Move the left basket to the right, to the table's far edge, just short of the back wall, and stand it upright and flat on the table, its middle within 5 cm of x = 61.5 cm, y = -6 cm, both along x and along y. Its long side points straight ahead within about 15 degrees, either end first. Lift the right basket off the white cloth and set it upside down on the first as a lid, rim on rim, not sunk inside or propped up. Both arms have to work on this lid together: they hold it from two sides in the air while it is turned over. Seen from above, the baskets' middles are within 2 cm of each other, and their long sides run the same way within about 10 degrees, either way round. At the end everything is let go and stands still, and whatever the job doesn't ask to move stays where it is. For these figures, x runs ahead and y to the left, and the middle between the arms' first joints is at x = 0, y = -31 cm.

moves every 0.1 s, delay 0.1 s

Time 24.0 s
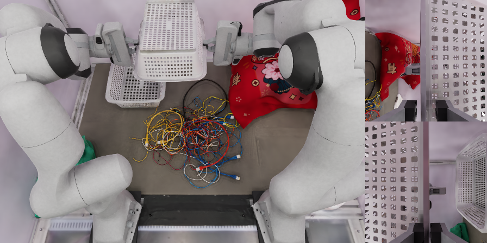C560 R518662430400500500500600500006e577586337 L454662430600499500499400499020e416588337

L477487490500500500540
R498501501 L477473479500500500540
R497502501 L479463470499500500522
R489510504 L486452461499500500509
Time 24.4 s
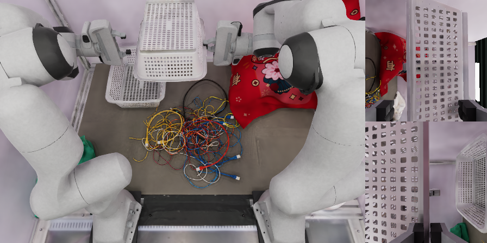C560 R517662430400500500500600500006e576587338 L445654424600499499499400499072e416584331

R481516506 L489447457
R470526509 L493452460
R465529511 L493460466
R462533513 L496475478
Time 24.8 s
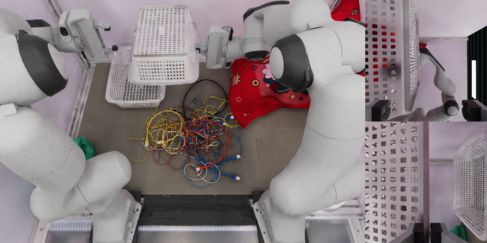C560 R509670432400500499500600500006e573592343 L440633408600499499499400499076e422575313

R460534514 L497483485
R461534513 L499494494
R463533513500501500494 L500499498
R467533512
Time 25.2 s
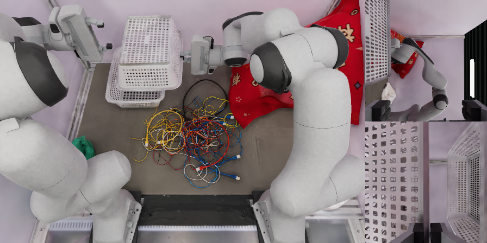C560 R492685436400500500500600500006e566603351 L439626402600499499499400499076e425573306

R469534511
R474530509
R479525508
R487515506
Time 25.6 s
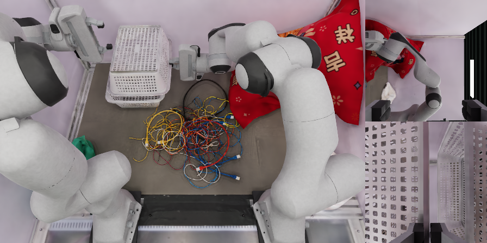C560 R480698440400500500500600499006e560615357 L439627402600499499499400499076e425573306

R492510505
R496505503
R498502502
hold
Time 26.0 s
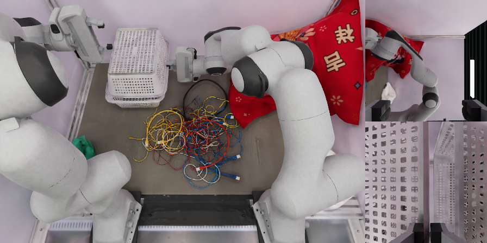C560 R478702441400500500500600500006e558620359 L439627402600499499499400500076e425573306

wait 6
R500503500
R500505500
R501511499500499501494
R501515500
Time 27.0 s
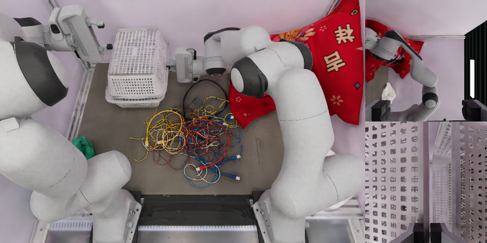C560 R477704441400500500500600500006e558621360 L439627402600499499499400500076e425573306

R502515500501498501494
R501512500
R500505500
R500503500
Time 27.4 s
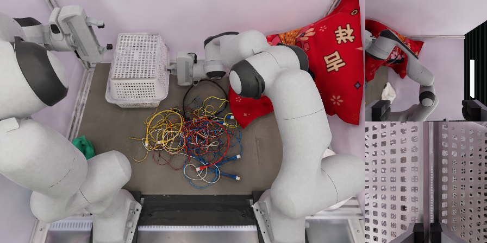C560 R478709441400499499499600500006e558625361 L439627402600499499499400499076e425573306

R500501499500499500517
R500501499500499500517
R500501500500500500516
R501502500
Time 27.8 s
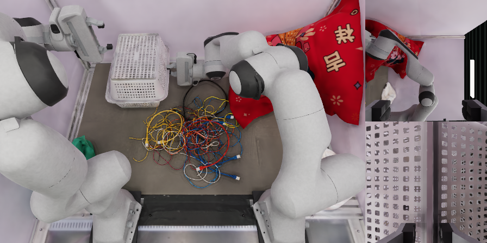C560 R477709441400498499498600501024e558626361 L439627402600499499499400499076e425573306

R501502500
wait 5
R498500499
R496501499
R492502499
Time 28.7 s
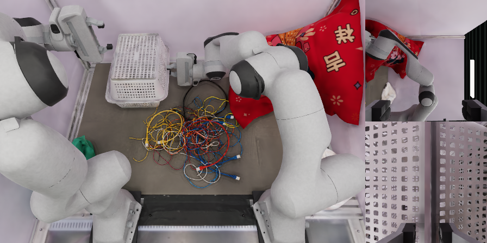C560 R477710441400499499499600500024e558626362 L439627402600499499499400499076e425573306

R489502499
R490501500
R492501500
R497501501
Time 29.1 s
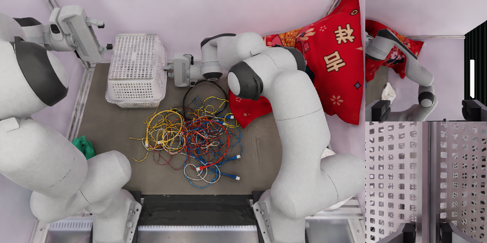C560 R474710440400499498499600501024e557627361 L439627402600499499499400499076e425573306

hold
hold
hold
R503499501499500500540
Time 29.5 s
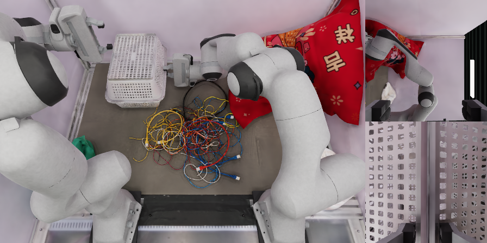C560 R473710440400499499499600501024e557627361 L439627402600499499499400499076e425573306

R508499501499500500540
R517491500500500500540
R523483499500499500519
R523470498501499500506
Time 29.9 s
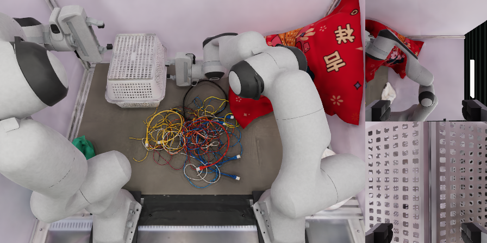C560 R478709441400499499499600500074e559625361 L439627402600499499499400499076e425573306

R519464498
R512471497
R508481497
R504494498
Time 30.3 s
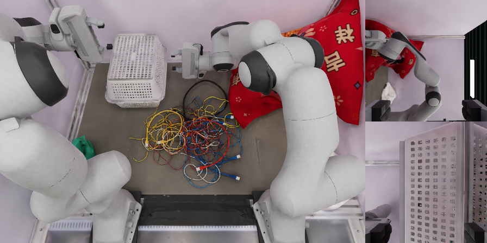C560 R484696441400498499498600501077e563615358 L439627402600499499499400499076e425573306

R502499498
R501500498
hold
hold
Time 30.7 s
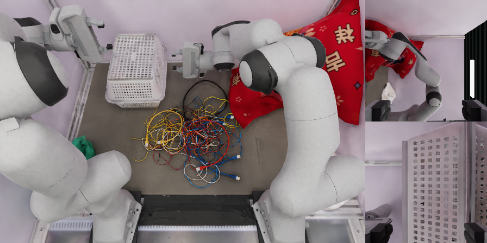C560 R485695441400498498498600500077e563614358 L439627402600499499499400499076e425573306

hold
hold
hold
hold
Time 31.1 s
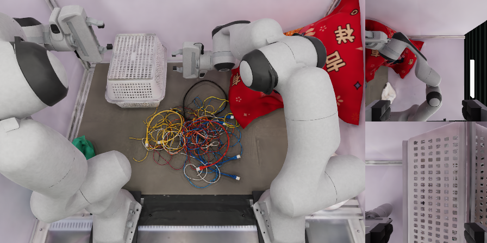C560 R485695440400499498498600500077e563614358 L439627402600499499499400499076e425573306

hold
hold
hold
hold
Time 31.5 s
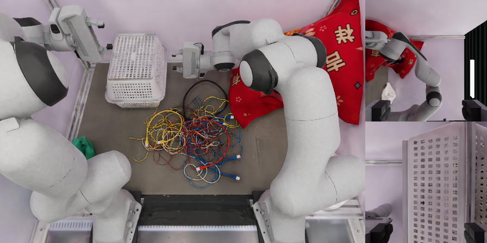C560 R485695440400499498498600501077e563614358 L439627402600499499499400499076e425573306

hold
hold
hold
hold
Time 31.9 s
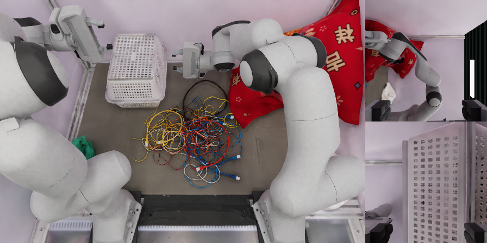C560 R485695440400498498498600501077e563614358 L439627402600499499499400499076e425573306

hold
hold
hold
hold
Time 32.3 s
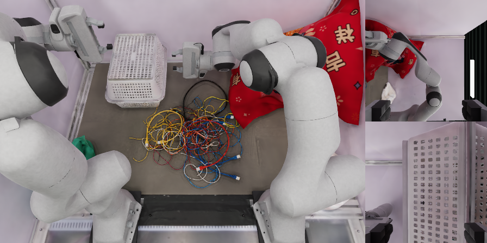C560 R485695440400498498498600501077e563614358 L439627402600499499499400499076e425573306

done
